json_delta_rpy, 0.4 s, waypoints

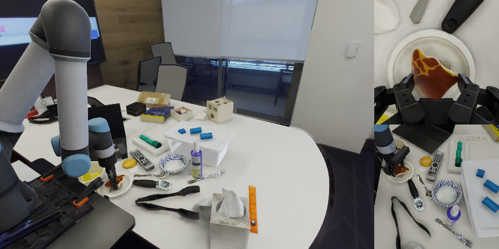R 333 -11 36, 1 -2 -100, -53 -85 1, 67. Camera -47 -660 653, 74 49 -46, 53 -85 -4

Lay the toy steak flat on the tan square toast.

{"arm": {"position": {"x": -0.6, "y": 0.5, "z": -4.9}, "rotation": {"roll": 0.0, "pitch": -0.1, "yaw": 0.1}, "grip": 0.33}}
